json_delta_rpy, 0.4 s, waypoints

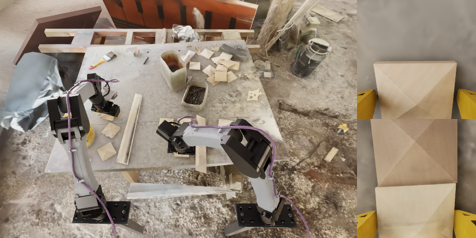R 273 5 14, 30 -1 -95, -5 -100 0, 67. L 474 388 13, 16 -5 -99, -26 -96 0, 75. Camera -121 -6 843, 56 3 -83, 2 -100 -2

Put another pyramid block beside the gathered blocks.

{"right": {"position": {"x": -0.4, "y": -0.1, "z": -1.3}, "rotation": {"roll": -0.6, "pitch": 1.0, "yaw": 0.3}, "grip": 0.86}, "left": {"position": {"x": 3.4, "y": 1.6, "z": 15.2}, "rotation": {"roll": 0.2, "pitch": -1.1, "yaw": 0.0}, "grip": 0.59}}
